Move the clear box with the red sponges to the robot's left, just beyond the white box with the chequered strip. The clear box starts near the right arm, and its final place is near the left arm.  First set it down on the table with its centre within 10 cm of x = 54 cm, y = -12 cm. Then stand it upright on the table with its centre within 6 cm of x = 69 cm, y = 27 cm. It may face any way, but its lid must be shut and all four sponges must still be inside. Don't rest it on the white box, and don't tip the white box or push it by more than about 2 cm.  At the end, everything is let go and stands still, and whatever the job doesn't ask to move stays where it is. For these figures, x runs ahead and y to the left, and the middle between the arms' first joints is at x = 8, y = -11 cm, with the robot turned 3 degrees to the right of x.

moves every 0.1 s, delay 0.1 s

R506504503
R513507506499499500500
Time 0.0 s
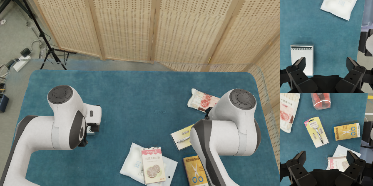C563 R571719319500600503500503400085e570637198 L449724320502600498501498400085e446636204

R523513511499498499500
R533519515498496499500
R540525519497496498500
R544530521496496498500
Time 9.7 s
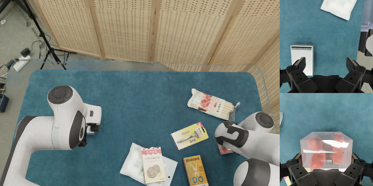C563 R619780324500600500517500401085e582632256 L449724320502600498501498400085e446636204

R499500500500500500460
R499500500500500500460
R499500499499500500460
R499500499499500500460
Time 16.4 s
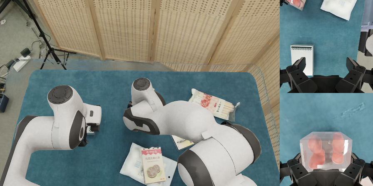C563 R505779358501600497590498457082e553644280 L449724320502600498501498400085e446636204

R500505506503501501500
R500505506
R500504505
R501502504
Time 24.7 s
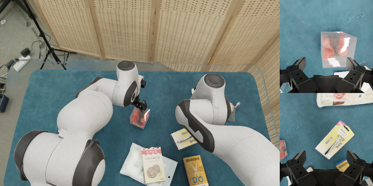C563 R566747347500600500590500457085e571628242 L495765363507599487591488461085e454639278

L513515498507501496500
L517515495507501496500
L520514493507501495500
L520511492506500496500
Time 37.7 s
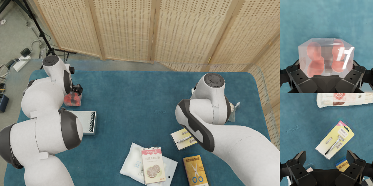C563 R566747347500600500590500457085e571629242 L408781391500600500600500502085e434653296

L501489497
L501484496
L502475494
L503468491
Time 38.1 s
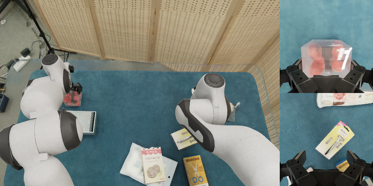C563 R566747347500600500590500457085e571629242 L408778392500600501600500502085e435652295

L503457487
L503450484
L504446479
L504445473
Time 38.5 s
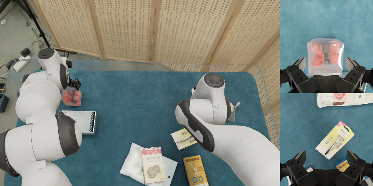C563 R566747347500600500590500457085e571629242 L409764391500600502600500502085e436646288

L504454468
L503463465497499501500
L501480470497499501500
L499493477497499501500
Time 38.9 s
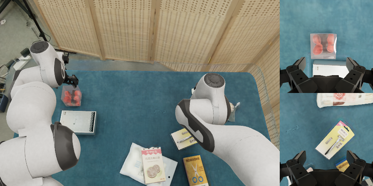C563 R566747347500600500590500457085e571629242 L410751387501600502600499502085e437640280

L498502484497500502500
L498505488497500502500
L498505491497500502500
L497504492497500502500
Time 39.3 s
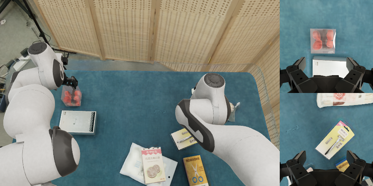C563 R566747347500600500590500457085e571629242 L410749384502600502600498503085e438638277

L497503494498500502500
L497501495
L499500497
hold
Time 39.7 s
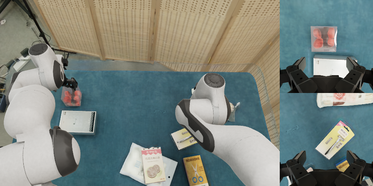C563 R566747347500600500590500457085e571629242 L410750382501600500600499502085e438638277

hold
hold
hold
hold
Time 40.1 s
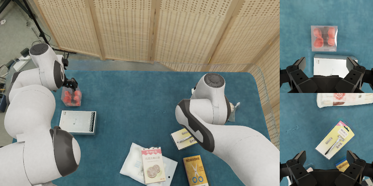C563 R566747347500600500590500457085e571629242 L410750382500600500600500502085e438638277

hold
hold
hold
hold
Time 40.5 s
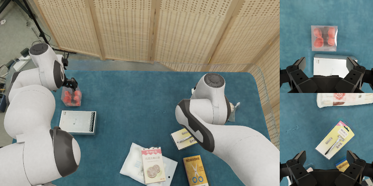C563 R566747347500600500590500457085e571629242 L410750382500600500600500503085e438638277

hold
hold
hold
hold
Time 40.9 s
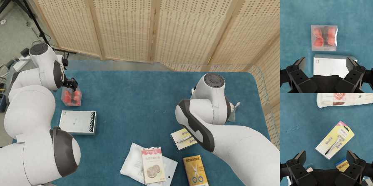C563 R566747347500600500590500457085e571629242 L410750382500600500600500503085e438638277

hold
hold
hold
hold
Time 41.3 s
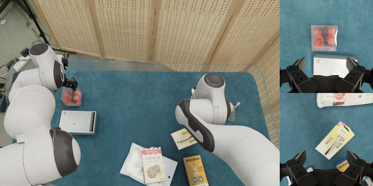C563 R566747347500600500590500457085e571629242 L410750382500600500600500503085e438638277

hold
hold
hold
hold
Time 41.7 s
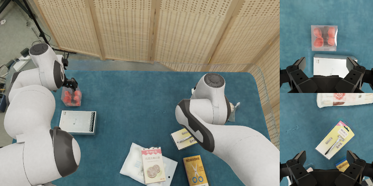C563 R566747347500600500590500457085e571629242 L410750382500600500600500503085e438638277

done
